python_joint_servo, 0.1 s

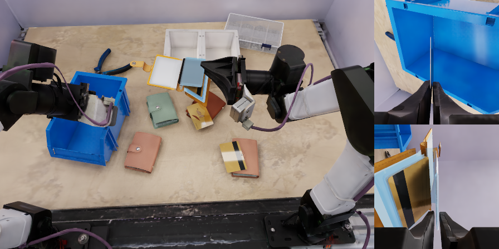R joints 11 98 36 62 -72 -90, 348 -79 201, 11 99 0, 1 0 100, 6. L joints -17 62 50 -41 7 87, 287 229 172, 52 -30 -80, -79 19 -59, 1. Camera -119 -15 702, 53 -2 -85, -4 -100 0
right.servo_j([0.198, 1.718, 0.634, 1.085, -1.259, -1.564])
right.gripper.move(0.006)
left.servo_j([-0.304, 1.080, 0.875, -0.717, 0.120, 1.515])
left.gripper.move(0.001)

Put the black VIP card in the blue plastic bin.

right.gripper.move(0.000)
left.servo_j([-0.302, 1.107, 0.709, -0.506, 0.124, 1.520])
left.gripper.move(0.000)
